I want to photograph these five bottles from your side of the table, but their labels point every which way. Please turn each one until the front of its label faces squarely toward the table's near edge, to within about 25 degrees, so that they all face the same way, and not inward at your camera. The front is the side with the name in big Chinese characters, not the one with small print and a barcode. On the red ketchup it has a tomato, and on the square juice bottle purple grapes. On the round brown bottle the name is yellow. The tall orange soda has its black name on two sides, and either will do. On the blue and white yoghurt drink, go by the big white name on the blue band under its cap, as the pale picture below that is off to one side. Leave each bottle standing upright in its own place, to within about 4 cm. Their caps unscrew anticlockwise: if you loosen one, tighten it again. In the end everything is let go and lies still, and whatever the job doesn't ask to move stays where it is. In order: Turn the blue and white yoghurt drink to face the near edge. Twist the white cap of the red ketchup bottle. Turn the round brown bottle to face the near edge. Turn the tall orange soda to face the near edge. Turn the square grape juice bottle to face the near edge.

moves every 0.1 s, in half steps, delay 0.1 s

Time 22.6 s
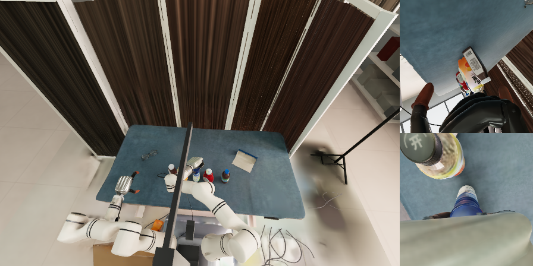C551 R499775390499600501541500591042e511697325 L405775367574556537490455589100e374705291

R502500501500500500527
R500500500500500500506
hold
hold
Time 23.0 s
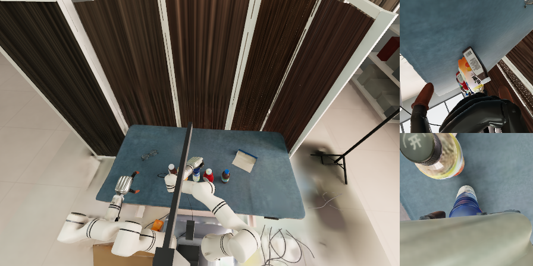C551 R500775390499600501541499591068e512696325 L405775367574556537490455589100e374705291

hold
R500496500500496500500
R500492500500492500500
R504480502500480500500
R504472500500470500500
R522466501501458498500
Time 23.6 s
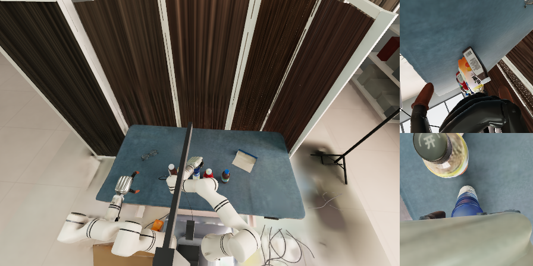C551 R499773389498600501531500595068e518691328 L405775367574556537490455589100e374705291

R532466501501450498500
R555476500501440498500
R564486497500432500500
R570496493499434497500
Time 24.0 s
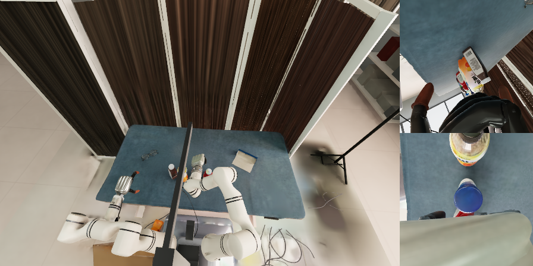C551 R507767389498600501492499600068e538677334 L405775367574556537490455589100e374705291

R563498495501438498500
R551502494501446498500
R546502494501456498500
R529502493498472499500
